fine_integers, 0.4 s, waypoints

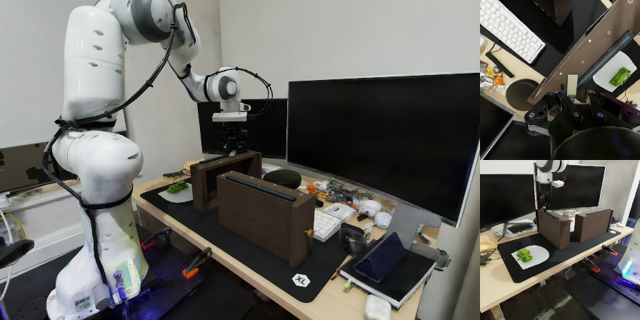R 575 131 214, 0 0 -100, -57 82 0, 44. Camera -164 -589 488, 70 65 -29, 67 -74 -3
57483,13144,21354,9359,-29963,15,4387

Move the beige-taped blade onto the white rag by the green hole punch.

57456,13137,21361,9352,-29964,13,421
